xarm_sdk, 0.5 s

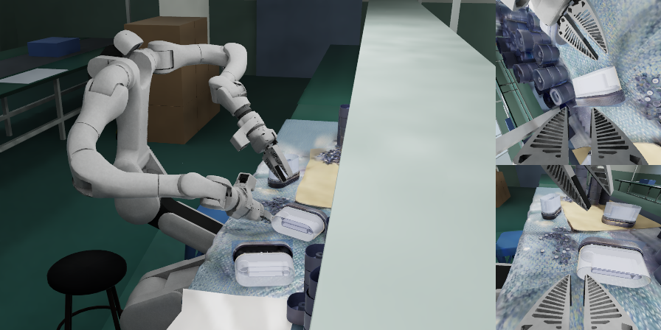R 466 -168 68, 35 75 -57, 93 -37 8, 23. L 524 -79 184, 59 -38 -71, -41 62 -67, 40. Camera 587 -1763 833, -10 93 -34, 99 11 0
right.set_servo_cartesian([465.7, -168.2, 68.4, 171.7, -55.0, 75.0])
right.set_gripper_position(164)
left.set_servo_cartesian([524.2, -78.9, 183.9, -136.7, 12.2, -135.3])
left.set_gripper_position(283)

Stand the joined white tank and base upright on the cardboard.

right.set_servo_cartesian([473.5, -149.0, 37.8, 180.4, -62.8, 60.1])
right.set_gripper_position(177)
left.set_servo_cartesian([524.1, -78.9, 183.7, -136.7, 12.2, -135.3])
left.set_gripper_position(280)
